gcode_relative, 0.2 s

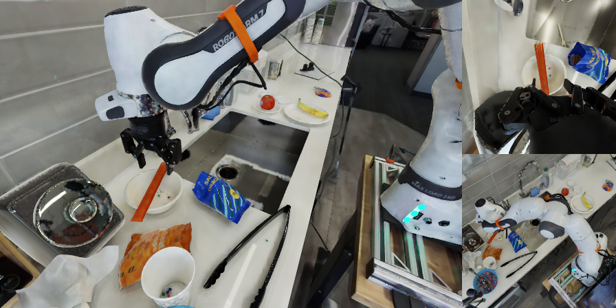R 629 335 292, 2 -1 -100, -97 -24 -1, 74. Camera 272 637 677, 35 -72 -60, -88 -48 6

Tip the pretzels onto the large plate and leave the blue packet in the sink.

G91 G1 X-9.2 Y-9.7 Z3.2 A0.9 B0.9 C-8.0 S88.4
